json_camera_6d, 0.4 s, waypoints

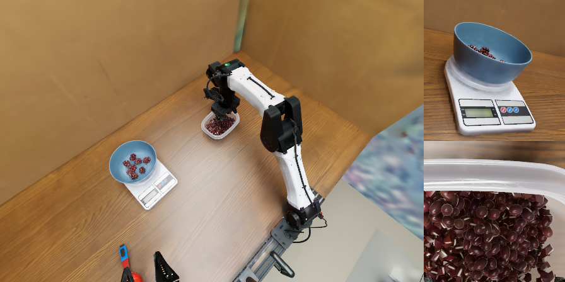R 51 -108 829, 0 44 90, 68 -66 32, 51. L -174 313 493, -37 -78 51, 86 -49 -12, 89. Camera 766, 1 -47 -88
{"right": {"position": [0.051, -0.108, 0.829], "rotation": [-0.732, -0.614, 0.295, 0.681, -0.658, 0.321], "gripper": 0.051}, "left": {"position": [-0.174, 0.313, 0.493], "rotation": [-0.346, -0.388, -0.854, 0.861, -0.493, -0.125], "gripper": 0.089}}

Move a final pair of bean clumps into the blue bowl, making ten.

{"right": {"position": [0.049, -0.104, 0.846], "rotation": [-0.715, -0.616, 0.332, 0.697, -0.664, 0.270], "gripper": 0.050}, "left": {"position": [-0.174, 0.313, 0.493], "rotation": [-0.345, -0.389, -0.854, 0.862, -0.492, -0.124], "gripper": 0.089}}
